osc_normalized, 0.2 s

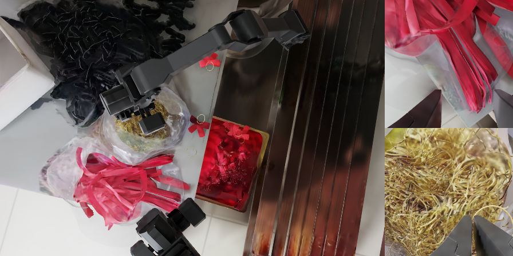R 371 -63 98, 17 14 -98, 63 -78 0, 0. L 228 216 189, 32 -24 -92, -59 -81 1, 31. Camera 182 84 1322, 2 -10 -99, -97 -23 0

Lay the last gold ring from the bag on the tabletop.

[-0.072, -0.032, 0.010, -0.003, 0.003, 0.008, 1.00, 0.000, 0.000, 0.000, 0.000, 0.000, 0.000, 0.27]
